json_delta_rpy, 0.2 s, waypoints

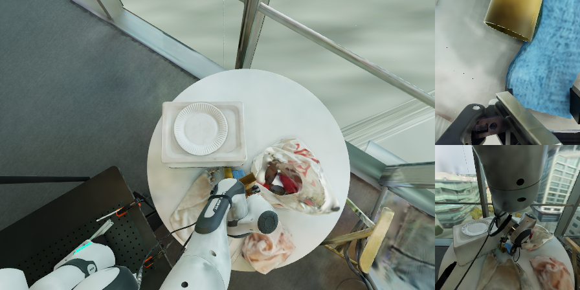R 621 -49 12, 1 22 -97, 100 -5 0, 51. Camera 556 61 912, 8 15 -99, 87 -49 0

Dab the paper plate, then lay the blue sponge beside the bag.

{"arm": {"position": {"x": -3.2, "y": 8.6, "z": 14.9}, "rotation": {"roll": 0.7, "pitch": 0.0, "yaw": -0.3}, "grip": 0.12}}
